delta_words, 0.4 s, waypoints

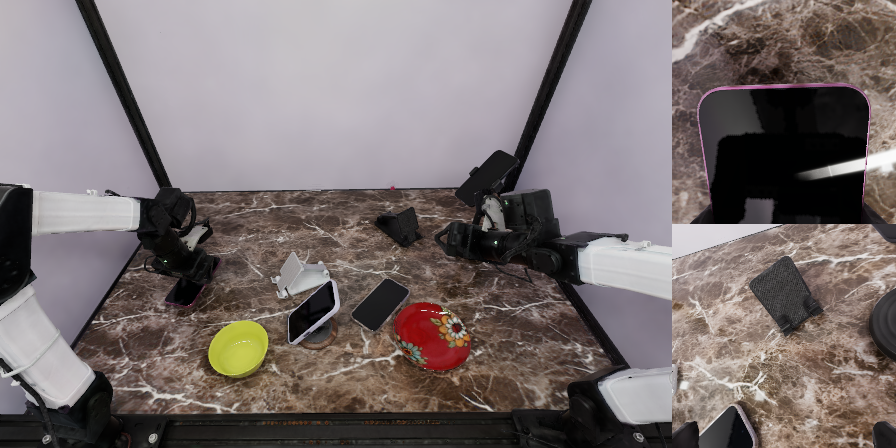R 257 490 512, -35 58 73, 92 37 15, 95. L -350 592 509, 6 97 22, 97 -1 -26, 72. Camera 635, -1 65 76, 100 2 0

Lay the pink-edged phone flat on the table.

R right 0 L left 10 down 17 near 9 tipnear 3 ccw 2 tipleft 3 close 42
